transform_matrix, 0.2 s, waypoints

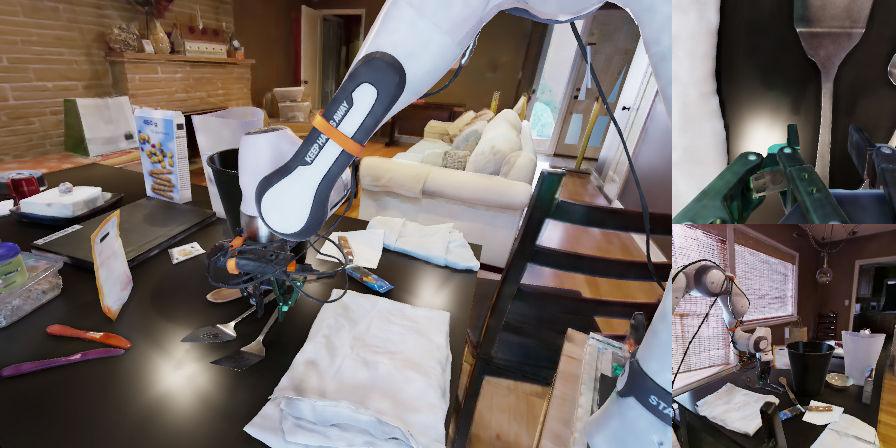R 578 115 38, -1 0 -100, 92 38 0, 42. Camera 157 500 479, 53 -74 -41, -80 -60 4
matrix: -0.384 0.924 -0.005 0.578 0.924 0.384 0.002 0.115 0.004 -0.004 -1.000 0.038; gripper: 0.042

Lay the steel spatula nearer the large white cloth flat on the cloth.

matrix: -0.375 0.927 -0.002 0.583 0.927 0.375 0.003 0.115 0.004 0.000 -1.000 0.020
